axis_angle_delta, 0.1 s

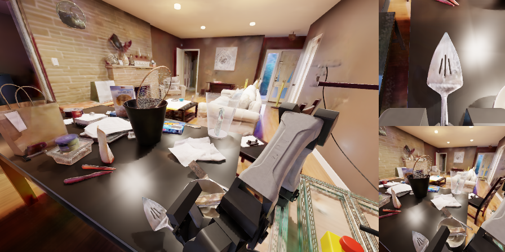R 215 342 56, 83 3 -56, 7 -100 4, 9. Camera 84 504 486, 54 -74 -40, -80 -60 4

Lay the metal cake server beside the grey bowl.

position: 0.3 -0.2 -2.7; rotation: -0.54 -0.13 -0.83 2.0; gripper: 0.0
